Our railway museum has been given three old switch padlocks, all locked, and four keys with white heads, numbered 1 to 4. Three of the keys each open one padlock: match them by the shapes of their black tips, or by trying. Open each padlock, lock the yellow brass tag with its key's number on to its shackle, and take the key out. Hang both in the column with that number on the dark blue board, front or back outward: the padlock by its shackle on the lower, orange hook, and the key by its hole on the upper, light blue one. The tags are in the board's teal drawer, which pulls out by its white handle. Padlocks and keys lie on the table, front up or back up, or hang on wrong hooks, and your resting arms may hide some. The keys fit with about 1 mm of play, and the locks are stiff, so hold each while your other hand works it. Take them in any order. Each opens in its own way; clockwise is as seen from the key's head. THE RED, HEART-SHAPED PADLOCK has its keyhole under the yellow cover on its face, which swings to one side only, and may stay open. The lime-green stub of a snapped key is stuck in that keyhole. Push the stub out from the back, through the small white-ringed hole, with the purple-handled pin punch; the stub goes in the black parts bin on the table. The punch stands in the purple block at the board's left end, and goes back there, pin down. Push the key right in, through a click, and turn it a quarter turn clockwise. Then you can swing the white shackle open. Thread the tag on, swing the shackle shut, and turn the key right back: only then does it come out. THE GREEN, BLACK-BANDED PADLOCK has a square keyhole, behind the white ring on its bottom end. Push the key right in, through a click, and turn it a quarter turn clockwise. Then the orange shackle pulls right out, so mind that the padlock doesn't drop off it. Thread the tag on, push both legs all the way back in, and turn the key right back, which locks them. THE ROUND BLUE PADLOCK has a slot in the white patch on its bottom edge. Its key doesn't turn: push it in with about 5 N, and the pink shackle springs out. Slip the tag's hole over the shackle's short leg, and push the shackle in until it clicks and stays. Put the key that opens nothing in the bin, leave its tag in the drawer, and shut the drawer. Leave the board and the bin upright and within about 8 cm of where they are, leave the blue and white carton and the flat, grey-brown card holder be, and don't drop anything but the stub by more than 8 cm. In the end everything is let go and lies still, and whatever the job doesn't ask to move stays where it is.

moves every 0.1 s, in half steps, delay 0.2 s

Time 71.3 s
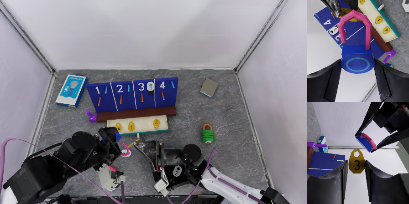C562 R483657287400494495506401488033 L467649293549575545436566460062

R497460507515500511490 L485538487497506521490
R498458509513500511490 L483536488496504517490
R498462509512500509490 L483536488494504518490
R498464511510502508490 L484536485494502518490
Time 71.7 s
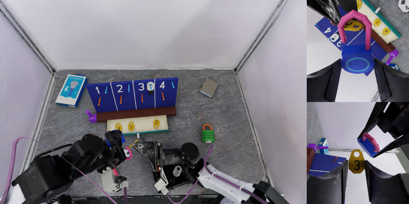C562 R482657287400494494507401486033 L467650292547576544433564462062

R498470511510502506490 L485530487495502515490
R499482506505502505490 L490522490496502511490
R501492504 L493512496
L498502499
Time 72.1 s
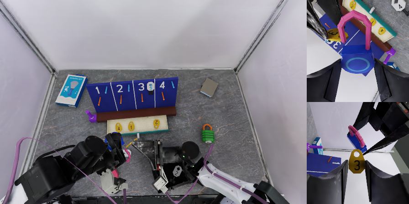C562 R482653288401491494510402482033 L466654291543580542428558462062

hold
R500504502
R500504502
R500504502
